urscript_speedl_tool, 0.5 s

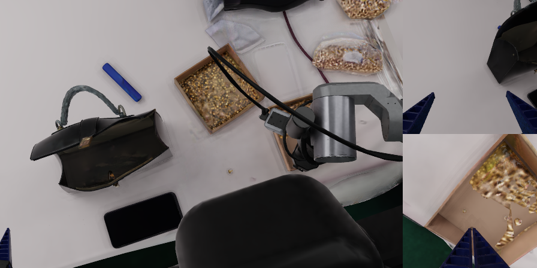R 231 1052 141, 0 100 0, 47 0 88, 5. L -401 898 -29, 8 59 81, 100 -2 -9, 103. Camera 1096, 0 99 16, 100 0 0

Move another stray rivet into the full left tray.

speedl(in_tool([-0.001, 0.001, -0.045, 0.00, 0.00, 0.00]), a=5) # right
rq_move(255) # right
speedl(in_tool([0.000, 0.000, 0.000, 0.00, 0.00, 0.00]), a=5) # left
rq_move(0) # left
